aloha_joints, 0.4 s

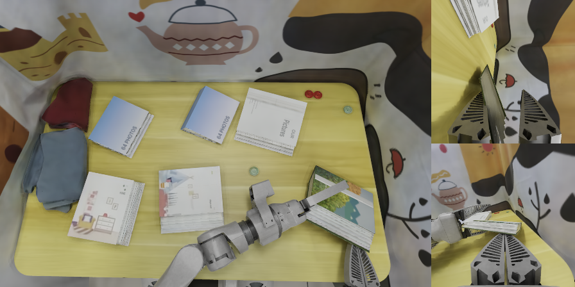R joints -142 -1 21 -119 34 22 22, 266 -386 55, 97 -4 -23, -9 -97 -21, 0. L joints 77 -3 36 -90 -81 29 1, 396 -337 78, 43 -90 -11, 5 -10 99, 97. Camera 278 -47 780, 33 2 -94, 2 -100 -2
[1.342, -0.048, 0.632, -1.566, -1.421, 0.502, 0.020, 0.81, -2.486, -0.023, 0.363, -2.084, 0.594, 0.383, 0.386, 0.00]

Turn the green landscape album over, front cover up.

[1.340, -0.042, 0.632, -1.561, -1.416, 0.501, 0.032, 0.84, -2.486, -0.019, 0.374, -2.101, 0.604, 0.391, 0.379, 0.00]
